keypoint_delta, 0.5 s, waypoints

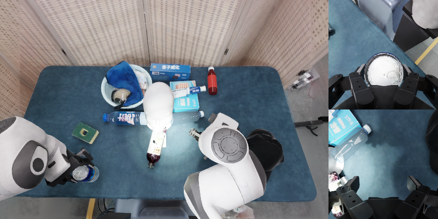R 167 663 157, 11 96 25, 84 4 -53, 85. L -299 704 49, 24 94 -25, -71 0 -70, 62. Camera 865, 1 92 40, 100 -1 0

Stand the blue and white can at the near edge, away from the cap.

R359554481492494504505489554 L431549482515500525465500460
